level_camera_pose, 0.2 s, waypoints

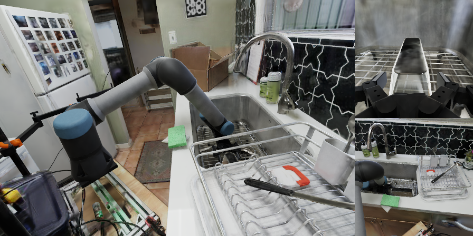R 183 614 703, 5 24 -97, -100 0 -5, 85. Camera 435, -6 44 90, 99 14 0
R546654426505524403400500495085

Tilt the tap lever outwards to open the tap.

R546641426506525403400500494085
